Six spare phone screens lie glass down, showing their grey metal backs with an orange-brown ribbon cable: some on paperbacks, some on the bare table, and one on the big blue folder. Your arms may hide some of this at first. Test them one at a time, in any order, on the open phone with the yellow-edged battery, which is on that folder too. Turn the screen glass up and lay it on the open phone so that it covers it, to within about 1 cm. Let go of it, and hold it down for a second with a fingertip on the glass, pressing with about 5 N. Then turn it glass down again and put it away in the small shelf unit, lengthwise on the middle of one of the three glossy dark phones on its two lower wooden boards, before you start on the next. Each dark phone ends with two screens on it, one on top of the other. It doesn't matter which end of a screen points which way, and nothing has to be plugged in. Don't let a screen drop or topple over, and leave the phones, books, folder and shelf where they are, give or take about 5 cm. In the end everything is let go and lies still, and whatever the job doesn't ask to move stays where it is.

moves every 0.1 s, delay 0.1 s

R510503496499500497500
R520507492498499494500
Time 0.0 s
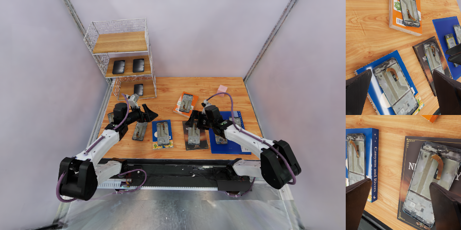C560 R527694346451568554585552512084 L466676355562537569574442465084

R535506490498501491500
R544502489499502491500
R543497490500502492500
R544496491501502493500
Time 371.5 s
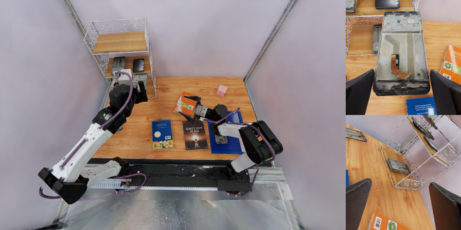C560 R508655356404483524529437572083 L452631365499521598600496502076

L492475523520494505490
L493484533515496502490
L492489543511497501490
L491495548508497500490
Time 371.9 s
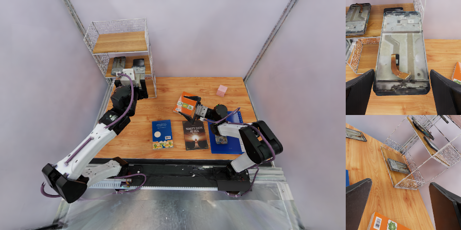C560 R508655356404483524529437572083 L451628371495508600600502505076

L494492541507499500490
L496484540508500499490
L496477540510500498490
L495475538511499497490
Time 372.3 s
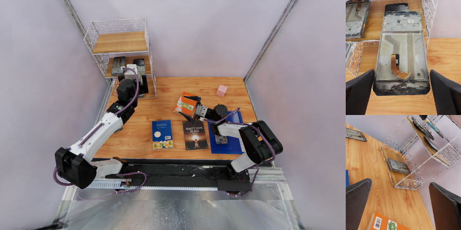C560 R508655356404483524529437572083 L448635384493512599600505507076

L494480535510498498490
L495482529509498499490
L495479525509498499490
L495477521509498499490
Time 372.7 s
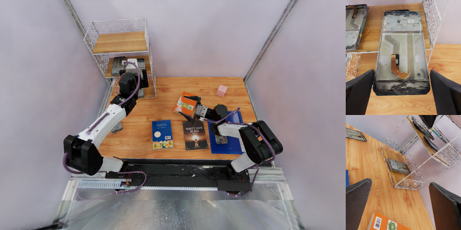C560 R508655356404483524529437572083 L447637395492512599600505507076

L495476518509498499490
L495477514509498499490
L495478513509498499490
L494479512508498499490
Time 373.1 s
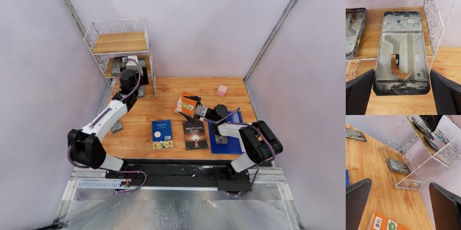C560 R508655356404483524529437572083 L447637399492512599600504508076

L494479512508498499490
L494478512508497499490
L494479510508497499490
L495479507508497500490
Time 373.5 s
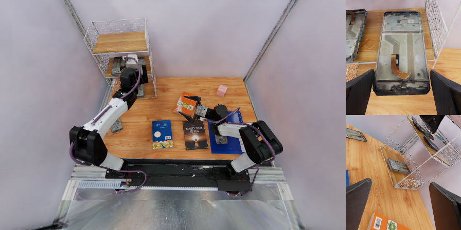C560 R508655356404483524529437572083 L446638402492512599600504508076

L495480505508498500490
L495479503508498499490
L495478503508498499490
L496478503509498499490
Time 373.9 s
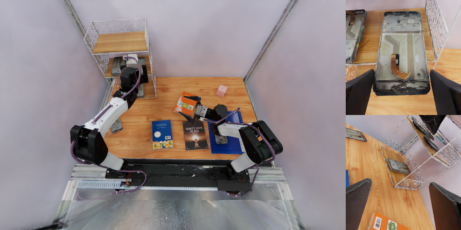C560 R508655356404483524529437572083 L446638403491513599600505508076

L496478503509498499490
L496479503508498499490
L496483502506498500490
L497488501504498500490
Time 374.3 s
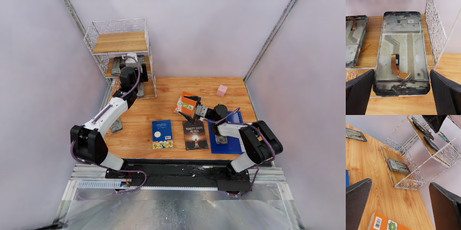C560 R508655356404483524529437572083 L446635404491508599600504508076

L498493500
L499499499
hold
L500502499
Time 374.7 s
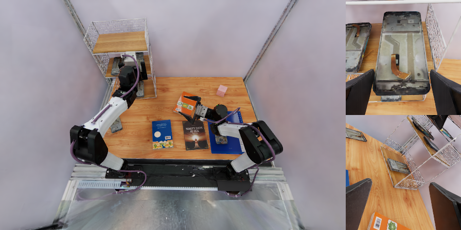C560 R508655356404483524529437572083 L445632404490505599599503510076

L500502499
L501502499
L501502499
L501502499
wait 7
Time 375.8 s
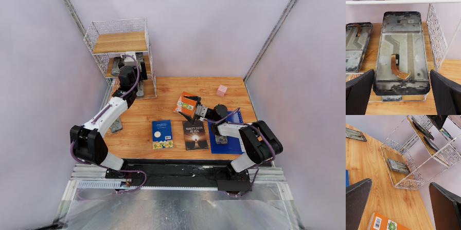C560 R508655356404483524529437572083 L445632404490505599599503510076

hold
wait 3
L500502503499500499490
L500506506498501499490
L500510515496501499490
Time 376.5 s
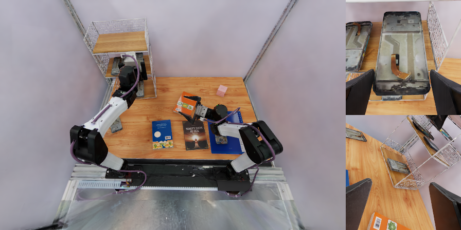C560 R508655356404483524529437572083 L445633404490506599599504510076

L500514523495500498490
L499518532494500498490
L499524534492500497490
L499524533493500497490
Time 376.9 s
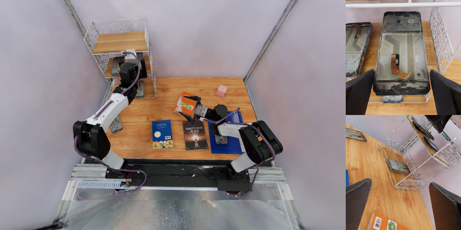C560 R508655356404483524529437572083 L443635410488509599599504512076

L500518530495500497490
L501512522497501497490
L502510516499501497490
L502510513500501497490
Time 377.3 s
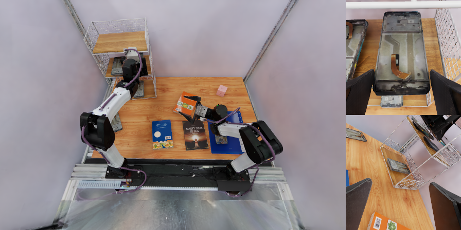C560 R508655356404483524529437572083 L442639417487514598599504513076

L502512511
L502513511
L502510509501501497490
L502509507501501497490
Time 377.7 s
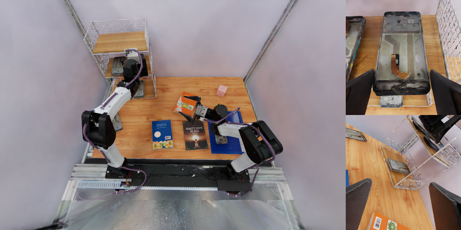C560 R508655356404483524529437572083 L442642419487516598599504513076

L502511506
L502514506
L502517506
L502520505499501498490
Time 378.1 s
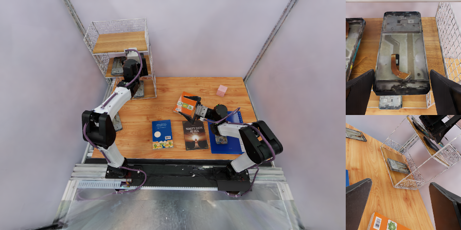C560 R508655356404483524529437572083 L442641419487514598599503513076

L502520505
L502518505
L502516505
L502515505
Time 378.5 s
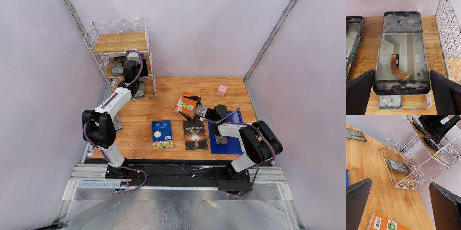C560 R508655357404483524529437572083 L442643419487514598599503512076

L502515505
L502515504
L501510502
L501503501
